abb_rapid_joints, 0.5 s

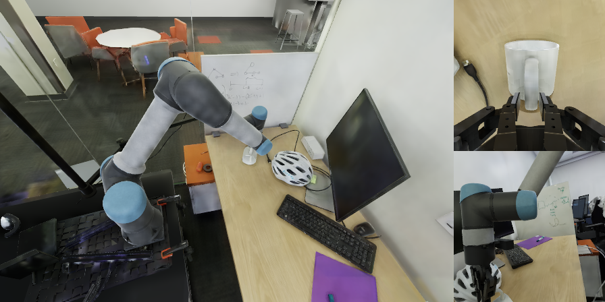R joints -165 -47 94 -145 -82 -224, 623 345 119, 10 17 -98, -87 50 0, 27. Camera 199 -349 913, 24 63 -74, 95 -30 5
MoveAbsJ [-164.7,-46.7,93.9,-145.4,-81.9,-224.0], vmax, fine, tool0;
g_MoveTo 26.9;

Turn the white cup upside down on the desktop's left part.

MoveAbsJ [-157.4,-36.6,67.2,-105.2,-101.4,-215.9], vmax, fine, tool0;
g_MoveTo 27.0;
